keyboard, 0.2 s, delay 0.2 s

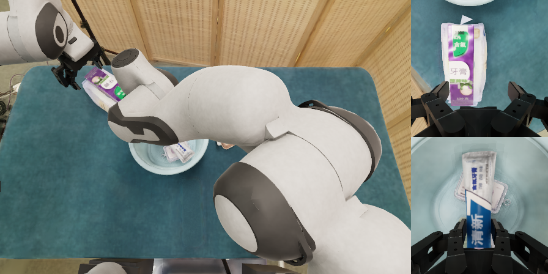R -130 791 336, 15 98 -15, -71 0 -71, 35. L -350 656 463, 0 100 -1, -58 0 -81, 85. Camera 858, 0 93 38, 100 -1 0

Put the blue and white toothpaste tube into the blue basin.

R> d5 r32 s3 i1 j1 z21
